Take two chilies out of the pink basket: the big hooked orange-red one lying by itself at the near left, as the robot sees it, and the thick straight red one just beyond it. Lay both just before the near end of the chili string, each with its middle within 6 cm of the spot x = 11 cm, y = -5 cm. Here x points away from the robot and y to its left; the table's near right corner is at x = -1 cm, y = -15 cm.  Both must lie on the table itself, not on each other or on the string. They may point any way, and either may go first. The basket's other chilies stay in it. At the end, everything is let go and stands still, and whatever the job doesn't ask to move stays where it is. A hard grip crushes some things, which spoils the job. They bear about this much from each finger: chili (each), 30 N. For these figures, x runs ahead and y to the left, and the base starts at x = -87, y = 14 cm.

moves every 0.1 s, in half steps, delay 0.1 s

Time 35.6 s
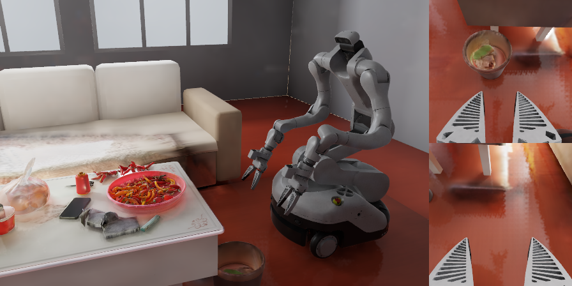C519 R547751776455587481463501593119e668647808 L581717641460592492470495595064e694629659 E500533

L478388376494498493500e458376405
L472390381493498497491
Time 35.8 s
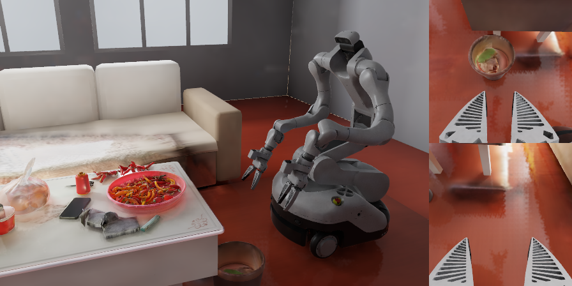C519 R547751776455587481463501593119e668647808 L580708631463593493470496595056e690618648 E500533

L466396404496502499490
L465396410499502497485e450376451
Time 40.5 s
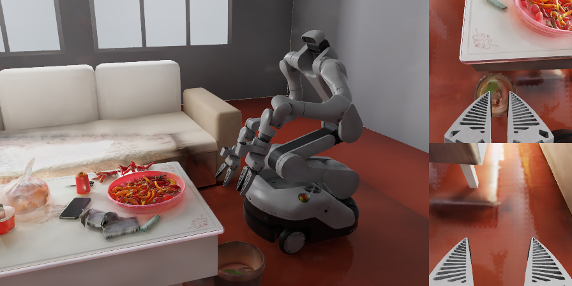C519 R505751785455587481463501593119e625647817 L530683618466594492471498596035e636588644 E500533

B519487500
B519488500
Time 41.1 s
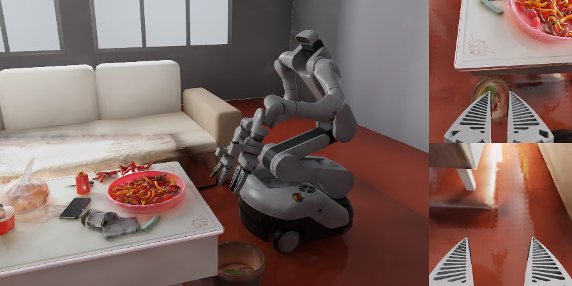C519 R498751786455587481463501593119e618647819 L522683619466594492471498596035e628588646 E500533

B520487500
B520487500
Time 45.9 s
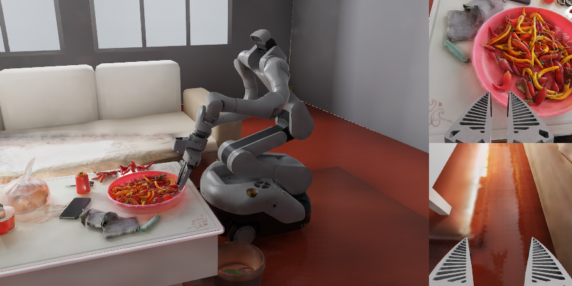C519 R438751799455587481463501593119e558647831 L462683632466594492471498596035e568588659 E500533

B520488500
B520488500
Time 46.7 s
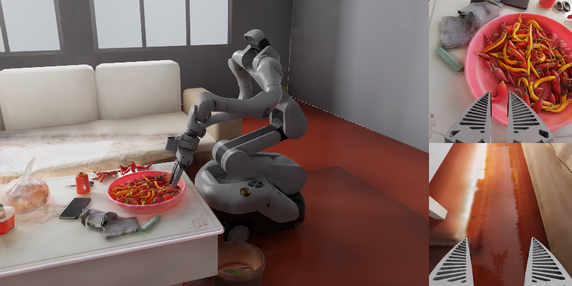C519 R430751800455587481463501593119e550647833 L454683634466594492471498596035e560588660 E500533

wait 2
L499512502498504499500
L497524503498506499500
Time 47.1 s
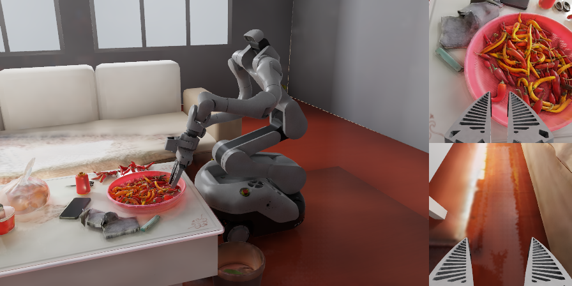C519 R430751801455587481463501593119e550647833 L454684634466594492472498596035e560588660 E500533

L497520501
L496516500500506500500e491474495
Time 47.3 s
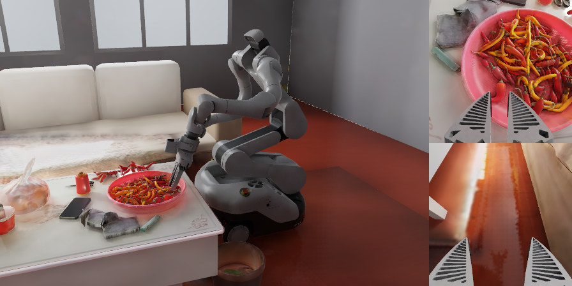C519 R430751801455587481463501593119e550647833 L454686634466594492474498596035e560588660 E500533

L496524500500508500500e489470496
L488502487
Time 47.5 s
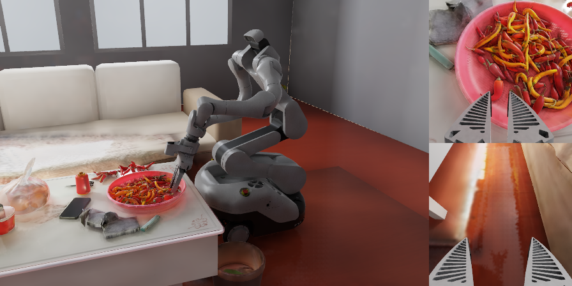C519 R430751801455587481463501593119e550647833 L454690636467594494477498597035e559587660 E500533

L488504487
L493520497500502500500
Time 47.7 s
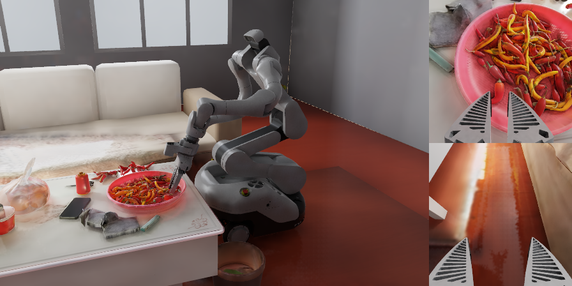C519 R430751801455587481463501593119e550647833 L453690635466594494477498597035e558585660 E500533

L495518502
L491514501e485488501
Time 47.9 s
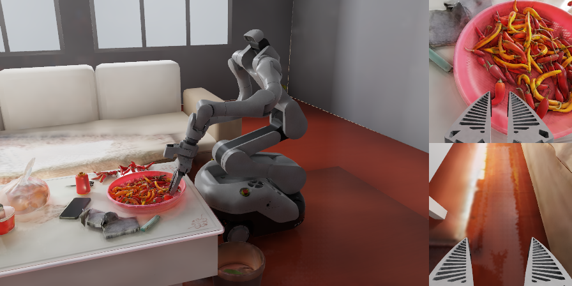C519 R430751801455587481463501593119e550647833 L453693635466594494478498598035e557585660 E500533

L488520498e483488500
L481510489
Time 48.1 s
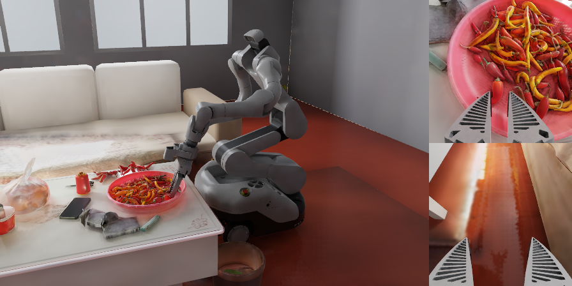C519 R430751801455587481463501593119e550647833 L453696636467594495479498598035e556585660 E500533

L486514493
L490516498
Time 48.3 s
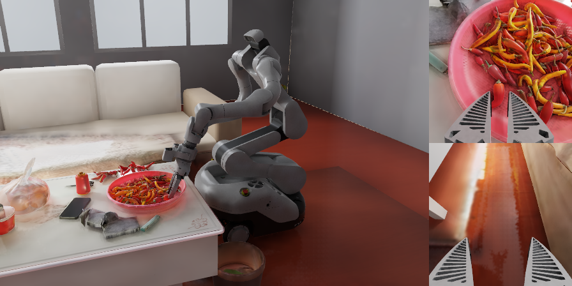C519 R430751801455587481463501593119e550647833 L451697634466594494478498598035e555585660 E500533

L492514499
L492510499
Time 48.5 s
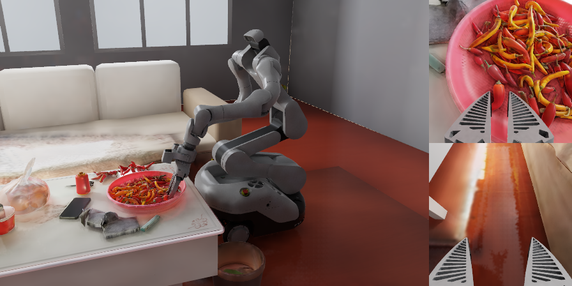C519 R430751801455587481463501593119e550647833 L451698634466594494478498598035e554585661 E500533

L492512499
L494506498498502499495
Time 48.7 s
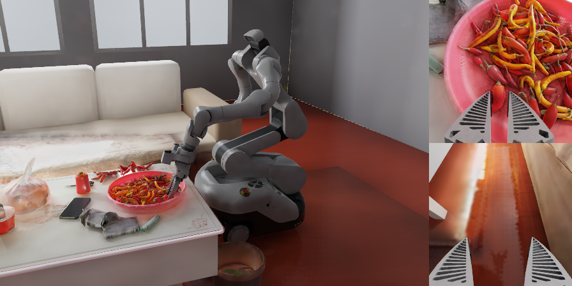C519 R430751801455587481463501593119e550647833 L450699634466594494478498598035e553586661 E500533

L498502499498502499495e494490500
L499502502500500500495
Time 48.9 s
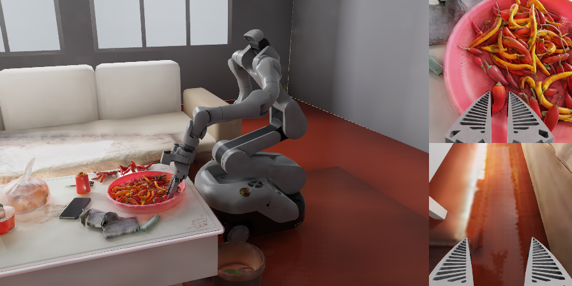C519 R430751801455587481463501593119e550647833 L450700634466594493478499598032e552586661 E500533

L499498502502500501495
L499500502500500500495
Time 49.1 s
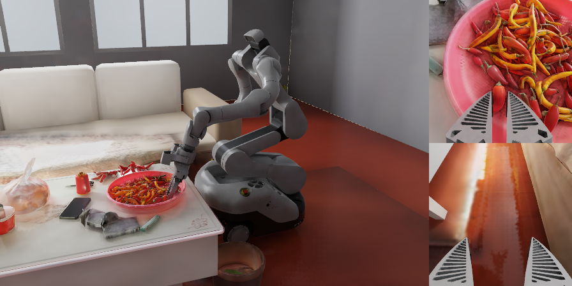C519 R430751801455587481463501593119e550647833 L449700634466594494479499598028e552585661 E500533

L500500500500500500495
L500500500500500500495
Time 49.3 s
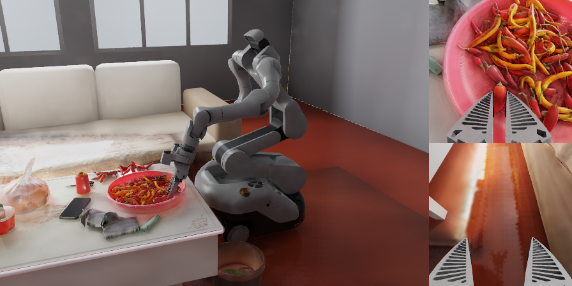C519 R430751801455587481463501593119e550647833 L449700634466594494478499598024e552585661 E500533

L499502502500500500495
L500502500500500500495
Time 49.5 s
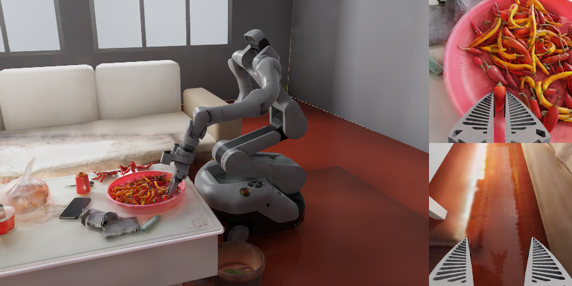C519 R430751801455587481463501593119e550647833 L449700634466594494479499598020e552585661 E500533

L500500500500500500495
L500500500500500500495
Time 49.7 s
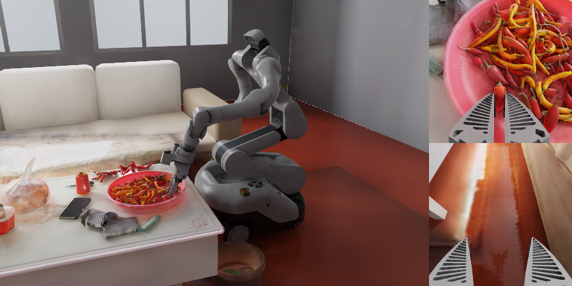C519 R430751801455587481463501593119e550647833 L450700634466594494479499598018e552585661 E500533

hold
hold
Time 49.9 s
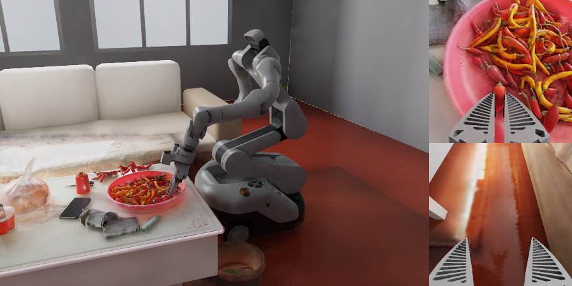C519 R430751801455587481463501593119e550647833 L450700634466594494479499598017e552585661 E500533

L500500500500500500508
L500466500
L499430502
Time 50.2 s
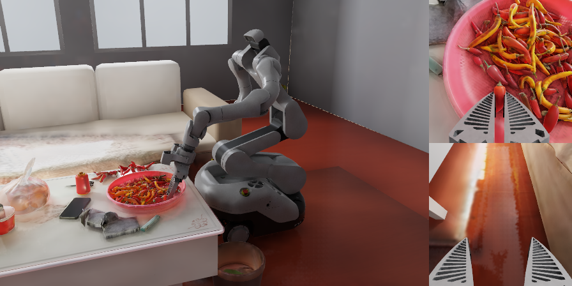C519 R430751801455587481463501593119e550647833 L450699634466594494479499598017e552584661 E500533

L498410512
L497410525
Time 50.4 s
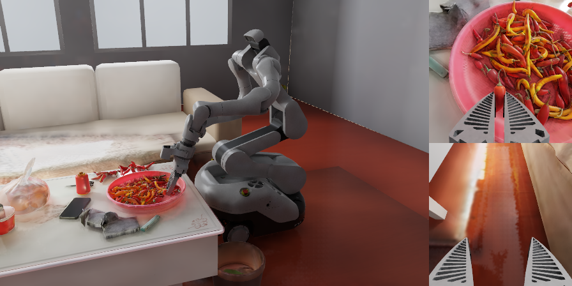C519 R430751801455587481463501593119e550647833 L449691635465594494478498598017e554582660 E500533

L495414543
L493414553
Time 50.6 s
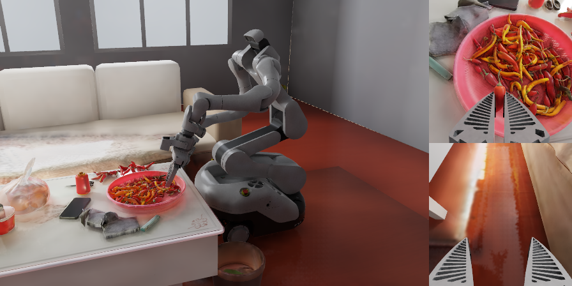C519 R430751801455587481463501593119e550647833 L448682638465594494478498598017e555580660 E500533

L496450535e497476497
L500486511e496480499
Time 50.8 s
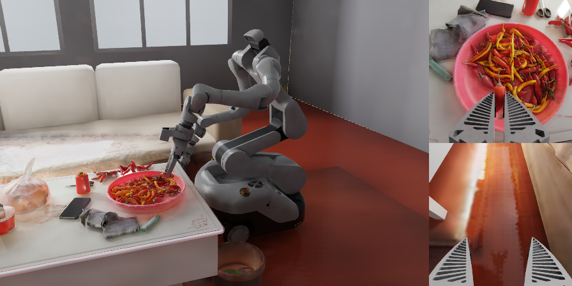C519 R430751801455587481463501593119e550647833 L448675644466594494478498598017e555578659 E500533

L495488490
L495492496
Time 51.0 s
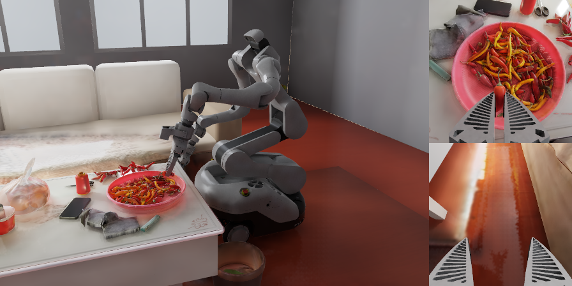C519 R430751801455587481463501593119e550647833 L448674644466594494479499598017e555576659 E500533

hold
hold
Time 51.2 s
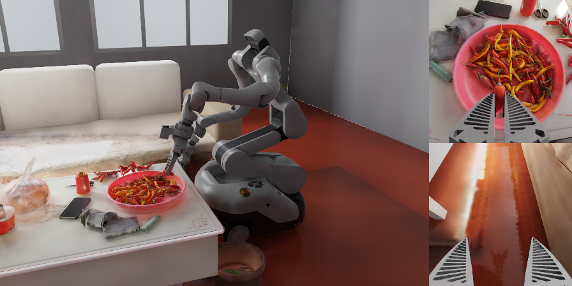C519 R430751801455587481463501593119e550647833 L448674644466594494479499598017e555576659 E500533

hold
L485508529500504500500e489504502
L451528603499516502500e460516511
L421546701500528504500e430530523
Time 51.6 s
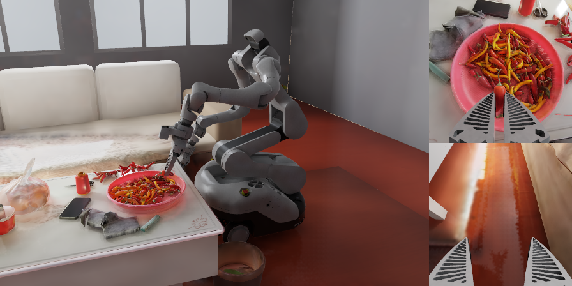C519 R430751801455587481463501593119e550647833 L446676648466594494481499598017e553577660 E500533

L418550770503534503500e408536536
L446544787503534503500e404534545
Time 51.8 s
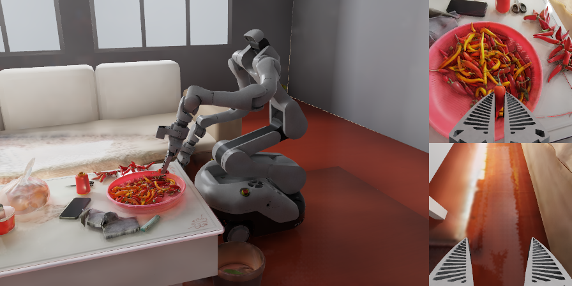C519 R430751800455587481463501593119e550647833 L439682670465594498490499600017e546580662 E500533

L475530754502530501500e417526546
L495514667500520500500e444516535
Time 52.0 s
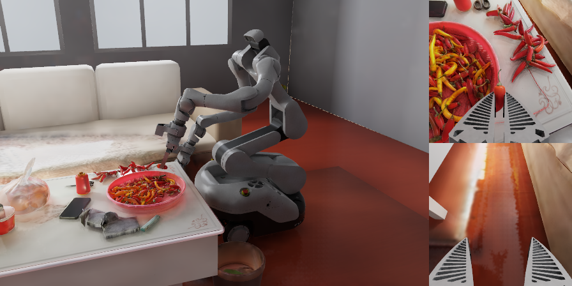C519 R430751800455587481463501593119e550647833 L435687697465594502502498600017e537583666 E500533

L496500573499508502500e475506516
L497498518
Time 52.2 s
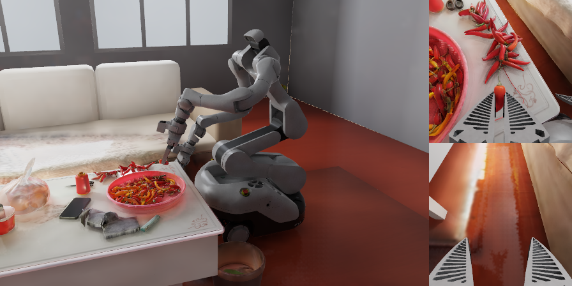C519 R430751801455587481463501593119e550647833 L434688711466594504507498600017e532585669 E500533

hold
hold
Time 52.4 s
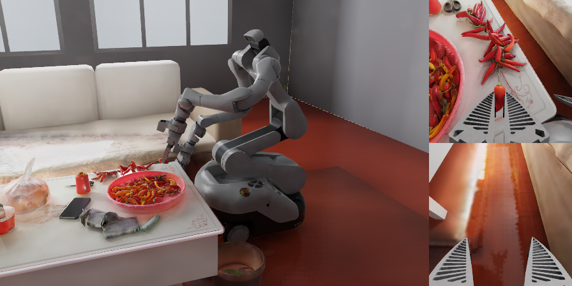C519 R430751801455587481463501593119e550647833 L434688713465594504508498600017e532585670 E500533

hold
L503512499
L503524499
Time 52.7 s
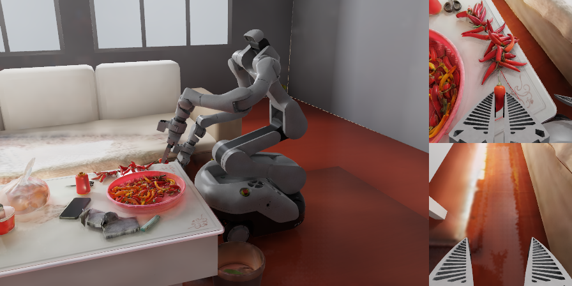C519 R430751801455587481463501593119e550647833 L434688713465594504508498600017e532585670 E500533

L503524499
L503526499
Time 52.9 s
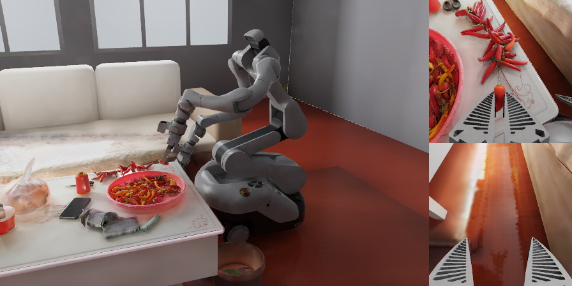C519 R430751801455587481463501593119e550647833 L434690712465594504508499600017e532586670 E500533

L501530498e495500502
L503526499e495496502
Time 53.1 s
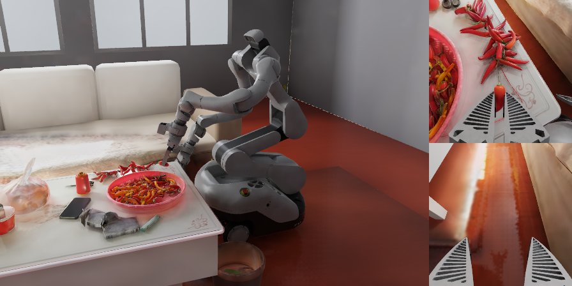C519 R430751801455587481463501593119e550647833 L435693713465594504508498600017e532586670 E500533

L493516495
L494522493
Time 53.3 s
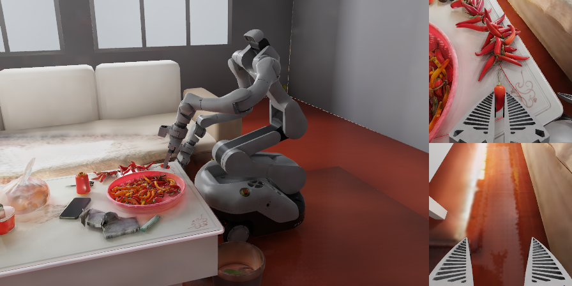C519 R430751801455587481463501593119e550647833 L435695713465594504508498600017e531586670 E500533

L501520498
L502516501
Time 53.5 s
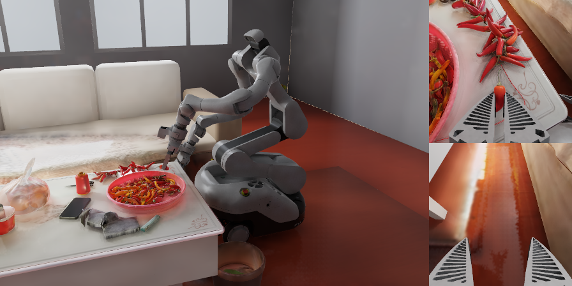C519 R430751801455587481463501593119e550647833 L434697712465594504508499600017e531587671 E500533

L500516500
L502518501
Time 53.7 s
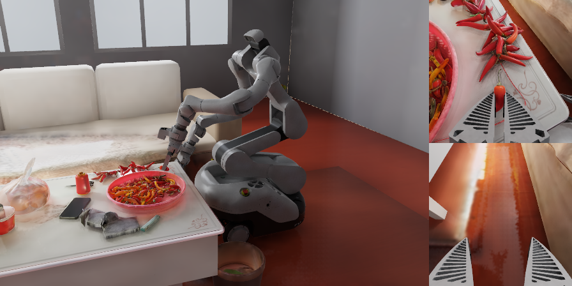C519 R430751801455587481463501593119e550647833 L434698712465594504508499600017e531587671 E500533

L502518501
L500512500501500498515
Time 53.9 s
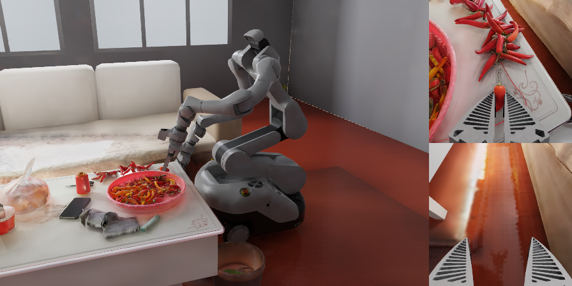C519 R430751801455587481463501593119e550647833 L434699712465594504508499600017e531588671 E500533

L500506500501500498515
L501502503500502500509
